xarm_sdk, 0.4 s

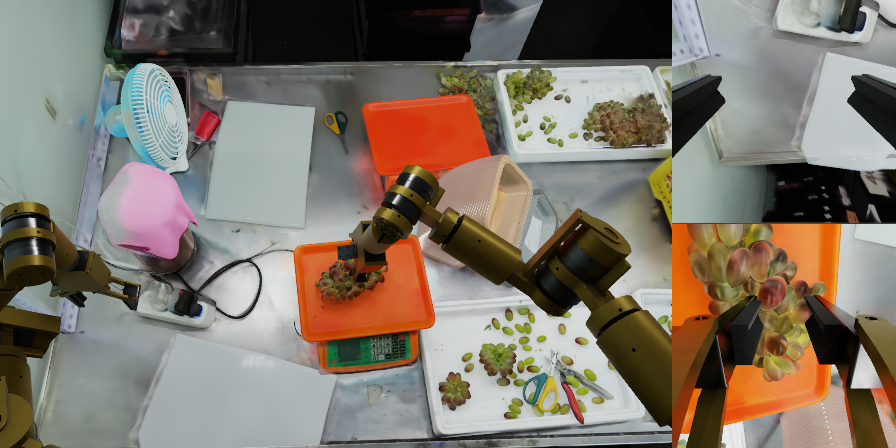R 476 1 194, 23 12 -97, 96 11 24, 31. L 345 490 234, -1 1 -100, -1 -100 -1, 91. Camera -6 48 1335, 45 0 -89, 4 -100 2
right.set_servo_cartesian([476.3, 0.9, 193.9, 166.1, -5.0, 97.9])
right.set_gripper_position(292)
left.set_servo_cartesian([344.5, 490.0, 233.6, -179.4, 0.5, -0.4])
left.set_gripper_position(849)

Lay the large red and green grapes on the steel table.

right.set_servo_cartesian([465.6, -1.1, 218.5, 165.8, -5.4, 98.2])
right.set_gripper_position(257)
left.set_servo_cartesian([344.6, 490.1, 233.6, -179.3, 0.5, -0.4])
